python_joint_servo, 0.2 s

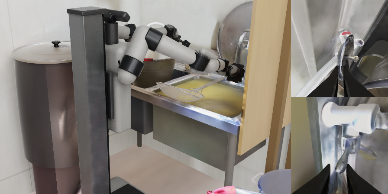R joints -56 36 -54 -67 -17 15 -21, 694 -248 335, 81 5 -58, 58 3 81, 23. L joints -68 3 -25 -34 -63 30 -66, 706 267 414, 44 40 -80, -82 -18 -54, 7. Camera -1024 -1238 954, 66 67 -36, 71 -70 0
right.servo_j([-0.985, 0.624, -0.944, -1.166, -0.303, 0.253, -0.360])
right.gripper.move(0.023)
left.servo_j([-1.183, 0.054, -0.443, -0.586, -1.101, 0.522, -1.144])
left.gripper.move(0.007)

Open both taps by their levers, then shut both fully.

right.servo_j([-0.985, 0.641, -0.954, -1.201, -0.296, 0.272, -0.318])
left.servo_j([-1.172, 0.038, -0.388, -0.613, -1.180, 0.520, -1.177])
left.gripper.move(0.000)
